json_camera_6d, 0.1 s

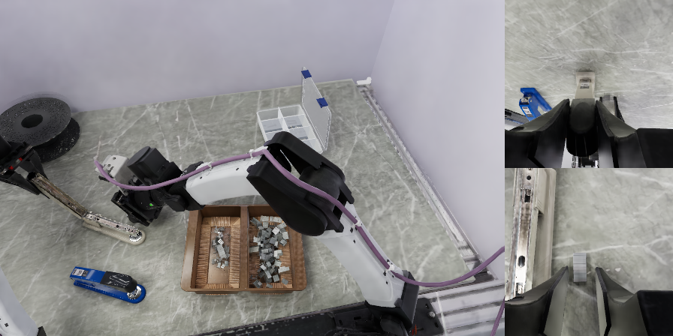R -276 104 807, -77 22 60, 26 -75 61, 27. L -472 36 751, 17 67 72, 33 -73 60, 27. Camera 711, 0 -63 -77
{"right": {"position": [-0.276, 0.104, 0.807], "rotation": [-0.582, -0.628, -0.516, 0.260, -0.746, 0.614], "gripper": 0.027}, "left": {"position": [-0.472, 0.036, 0.751], "rotation": [-0.927, -0.135, 0.349, 0.332, -0.726, 0.602], "gripper": 0.027}}

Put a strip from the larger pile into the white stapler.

{"right": {"position": [-0.277, 0.100, 0.803], "rotation": [-0.574, -0.629, -0.525, 0.258, -0.747, 0.613], "gripper": 0.027}, "left": {"position": [-0.472, 0.036, 0.751], "rotation": [-0.927, -0.136, 0.349, 0.333, -0.727, 0.601], "gripper": 0.021}}
